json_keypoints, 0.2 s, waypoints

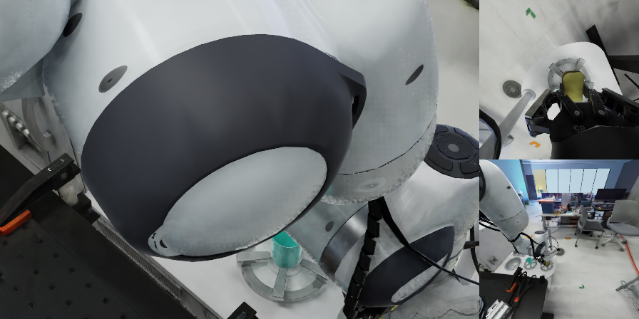R 572 -172 59, 0 0 -100, -86 51 0, 48. Camera 160 -316 885, 44 44 -79, 71 -70 0
{"arm": {"points": [572.3, -172.3, 179.1, 601.6, -189.3, 59.1, 543.3, -154.8, 59.1]}}

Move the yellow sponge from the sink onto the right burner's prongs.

{"arm": {"points": [572.3, -172.3, 181.4, 612.1, -195.5, 61.3, 532.8, -148.6, 61.4]}}
